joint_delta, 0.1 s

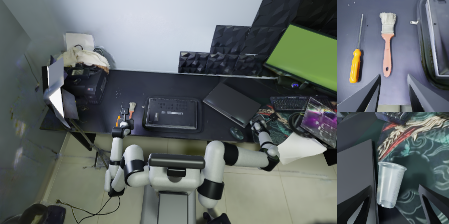R joints -25 70 -39 -71 112 0 15, 467 -599 84, 64 -42 -64, -70 -66 -27, 73. L joints 27 30 28 -145 39 71 3, 406 314 97, 70 0 -72, 1 -100 0, 40. Camera -170 23 1191, 52 2 -85, 6 -100 1

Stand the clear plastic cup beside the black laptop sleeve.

R500473517520524468507501 L500500500500500500500501
